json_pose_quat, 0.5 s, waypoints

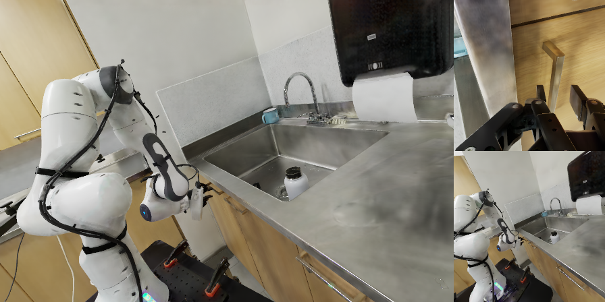R 495 223 175, 92 8 -39, -40 17 -90, 32. Camera -63 -576 659, 66 69 -31, 60 -73 -33
{"arm": {"position": [0.495, 0.223, 0.175], "rotation": [0.443, -0.553, 0.623, -0.330], "gripper": 0.032}}

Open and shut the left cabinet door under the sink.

{"arm": {"position": [0.531, 0.220, 0.155], "rotation": [0.443, -0.554, 0.625, -0.325]}}
